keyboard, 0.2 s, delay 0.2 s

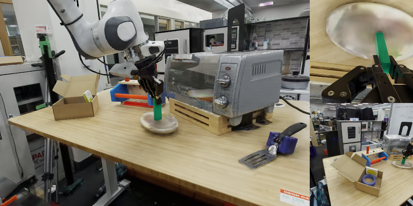R -7 197 697, 26 95 18, -57 0 82, 15. Camera 296, -2 29 96, 100 7 0

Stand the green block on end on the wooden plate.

> z35
